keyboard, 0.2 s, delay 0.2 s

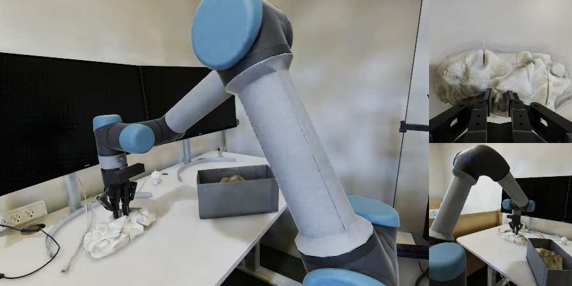R -310 364 661, 0 100 1, -50 0 -87, 21. Camera 441, -1 23 97, 100 5 0

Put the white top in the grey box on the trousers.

> x21
